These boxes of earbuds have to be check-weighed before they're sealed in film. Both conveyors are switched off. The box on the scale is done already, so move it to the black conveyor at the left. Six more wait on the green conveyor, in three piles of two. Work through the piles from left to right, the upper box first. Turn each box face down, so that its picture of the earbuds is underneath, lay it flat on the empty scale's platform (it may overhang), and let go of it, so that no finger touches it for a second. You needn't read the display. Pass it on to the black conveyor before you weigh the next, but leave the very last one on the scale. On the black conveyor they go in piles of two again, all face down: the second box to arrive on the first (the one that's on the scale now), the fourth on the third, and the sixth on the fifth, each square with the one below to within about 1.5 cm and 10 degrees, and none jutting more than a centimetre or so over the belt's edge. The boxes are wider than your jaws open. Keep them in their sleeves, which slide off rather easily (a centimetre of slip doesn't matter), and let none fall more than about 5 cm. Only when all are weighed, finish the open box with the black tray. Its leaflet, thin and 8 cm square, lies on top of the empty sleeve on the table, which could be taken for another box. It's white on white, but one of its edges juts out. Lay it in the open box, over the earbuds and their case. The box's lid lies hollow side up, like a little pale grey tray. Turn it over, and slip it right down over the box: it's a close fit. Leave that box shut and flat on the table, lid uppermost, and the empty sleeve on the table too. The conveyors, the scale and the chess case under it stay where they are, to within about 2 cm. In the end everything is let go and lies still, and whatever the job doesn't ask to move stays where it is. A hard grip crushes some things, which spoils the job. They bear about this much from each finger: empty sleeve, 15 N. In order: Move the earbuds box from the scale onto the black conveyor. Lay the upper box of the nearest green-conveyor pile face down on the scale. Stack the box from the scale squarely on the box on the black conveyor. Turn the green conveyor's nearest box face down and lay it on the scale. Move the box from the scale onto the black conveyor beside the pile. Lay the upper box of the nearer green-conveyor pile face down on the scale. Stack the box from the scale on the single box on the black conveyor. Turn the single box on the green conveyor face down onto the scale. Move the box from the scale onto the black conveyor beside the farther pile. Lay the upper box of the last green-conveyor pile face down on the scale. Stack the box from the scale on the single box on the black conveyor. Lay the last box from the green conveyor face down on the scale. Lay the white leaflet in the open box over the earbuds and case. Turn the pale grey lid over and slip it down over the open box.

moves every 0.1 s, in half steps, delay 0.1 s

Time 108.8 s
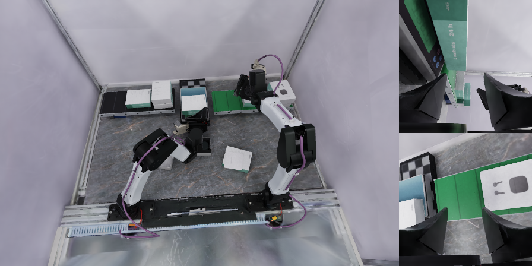C560 R554695428491558581597525493059 L505709408499503600496400503064

R554528531487484477500 L502510504498502506500
R563526544488484475500 L502508502498502506500
R558530536487488479500 L502506502
R550534527485488481500 L502506502
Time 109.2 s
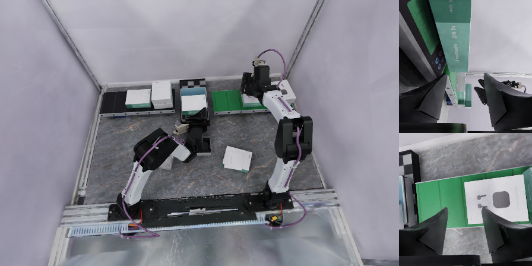C560 R561698435494560579599515497059 L505709408499503600497400503064

R541528521487488483500 L502506502
R537522518489490485500 L500506502
R535520514491492489500 L500504502
R529518510491494491500
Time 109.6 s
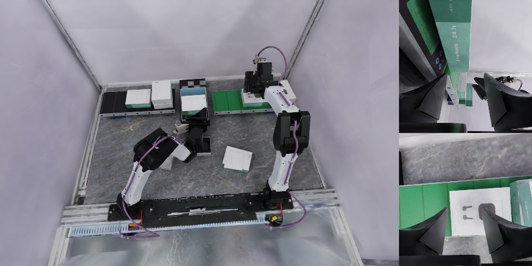C560 R568702440497564577600505501059 L505710408500504600498400504064

R526516508490494493500
R522512505490494495500
R520512503490496495500
R520512503492496498500
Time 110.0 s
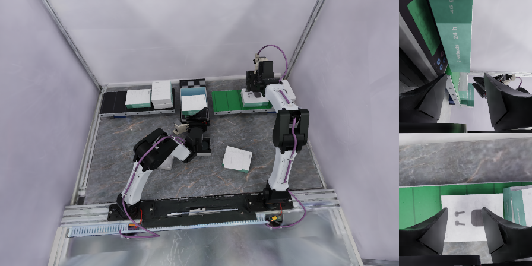C560 R570703442497565576600501503059 L505710408500504600499400504064

R520514503492496498500
R518514499492498498500
R514512497492498499500
R510508493492500501500
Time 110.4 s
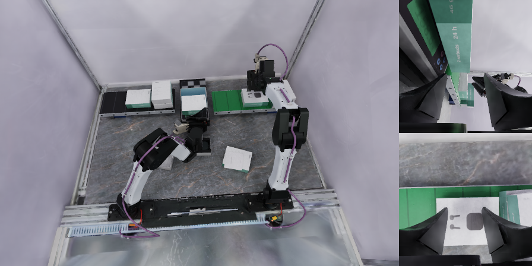C560 R572704444498565576600498504059 L505710408500504600499400504064

R508506493494500504500
R508506493494500504500
R506506492494500504500
R506506494494500504500
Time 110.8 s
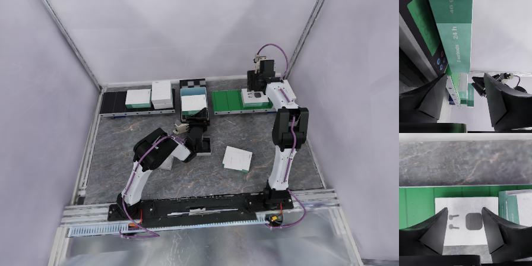C560 R573704444498566575600498504059 L505710408500504600499400504064

R502504496
R498504496
R498504498
hold
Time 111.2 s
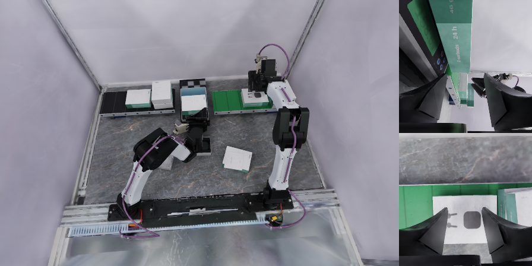C560 R574704443497568574600499504059 L505710408500504600499400504064

hold
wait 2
R498506530 L494500506500498500500
R498512560 L487500511500496500500
R498512558 L485500511
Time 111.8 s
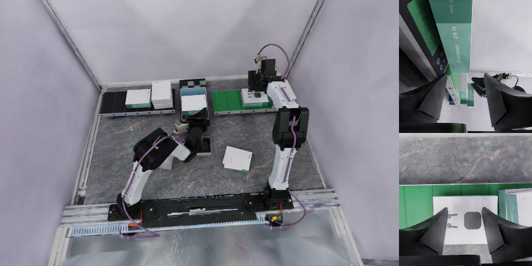C560 R573705445497568574600499505059 L505710408500504600499400504064

R498524556 L479502513500494500500
R497532550 L475502514500494500500
R497538542 L473502516500494500500
R499552522 L471502518500492500500
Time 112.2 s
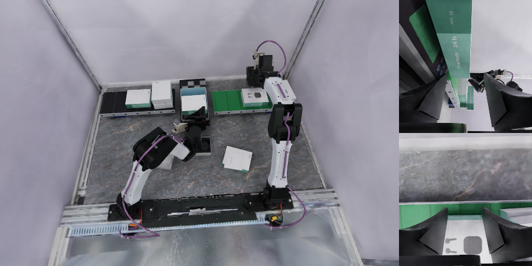C560 R573709456497567574600499505059 L502710410498504600499400504064

R499548478 L471502518500492500500
R498528462 L473500516500494500500
R499506450 L471500516500494500500
R500502430 L469498516500492500500
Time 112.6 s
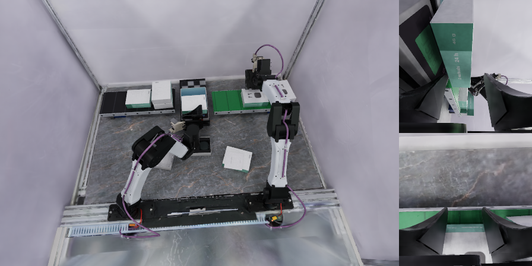C560 R573715456497566575600500505059 L498710413494504600499400504064

R501504420 L471498516500492500500
R501508414492498499500 L471498514500494500500
R503500420492498499500 L479498511
R503492422492498498500 L486498507
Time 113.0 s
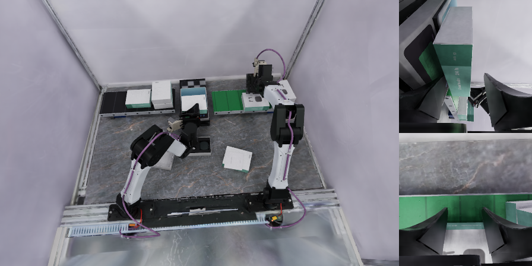C560 R573714447496565576600500505059 L494710415490504599499400504064

R505482428492500498500 L494498502
R504476434492500498500
R503478446494500498500
R505474456494500498500
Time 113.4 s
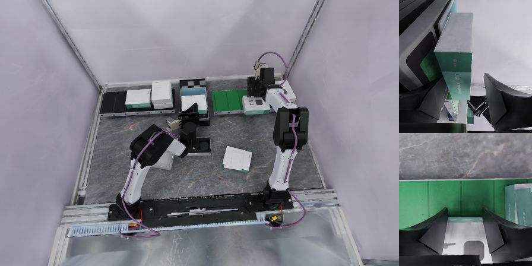C560 R573711440496566575600500505059 L493710416490504599499400504064

R504472464
R504468468
R504466470
R504462474
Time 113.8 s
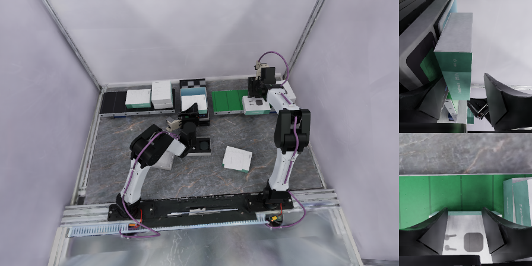C560 R573710439496567574600500505059 L493710416490504599499400504064

R504460476
R503456478
R503452480
R503456482
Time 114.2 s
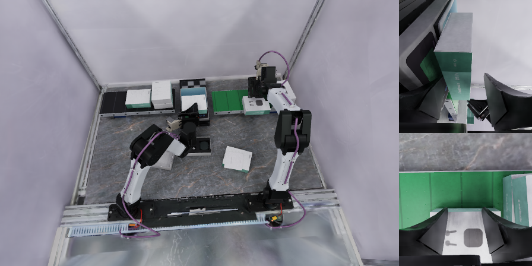C560 R573709437496569573600500505059 L493710416490504599499400504064

R503458486
R504456492506500498500
R504456494508500499500
R502456496508500499500
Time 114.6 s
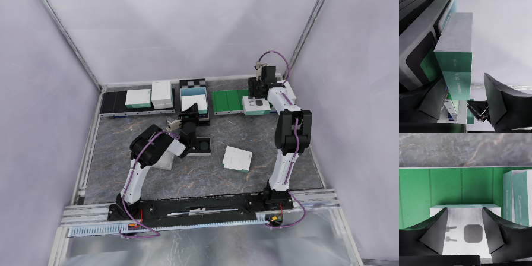C560 R573709435496570571600500505059 L493710416490504599499400504064

R502458498508500499500
R502470500506500498500
R502488502
R502504502
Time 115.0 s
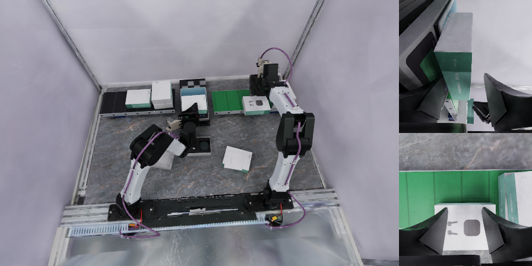C560 R574702435496567574600500505059 L493710416490504599499400504064

R502512500
R502512500
R502510502
R502510502
R502510502
R502510502
R502510502
R502510502
R500510502
R500508502
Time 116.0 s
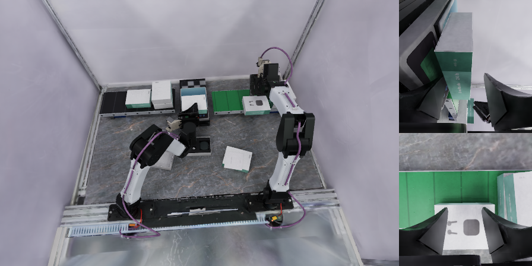C560 R574702435497567574600499505059 L493710416490504599499400504064

R500506500
hold
hold
hold
